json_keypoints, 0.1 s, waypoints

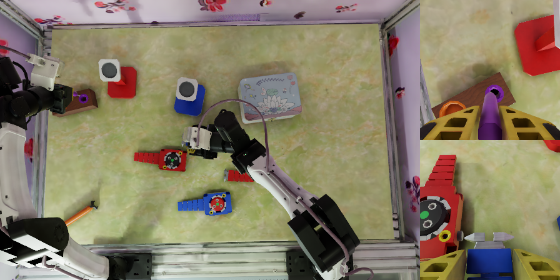R 382 81 40, 13 82 -56, 99 -14 2, 35. L 521 416 146, 47 -10 -88, -27 -96 -4, 13. Camera 307 20 862, 9 0 -100, -2 -100 0
{"right": {"points": [367.1, -16.9, 107.3, 355.1, 84.7, 38.9, 409.6, 77.2, 40.2]}, "left": {"points": [464.5, 427.3, 251.0, 516.6, 399.7, 145.1, 525.6, 431.8, 146.5]}}

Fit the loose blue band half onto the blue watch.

{"right": {"points": [367.4, -16.9, 107.2, 362.5, 83.5, 38.7, 402.4, 77.9, 39.5]}, "left": {"points": [464.5, 427.7, 250.9, 518.6, 406.3, 145.5, 524.2, 425.5, 146.4]}}
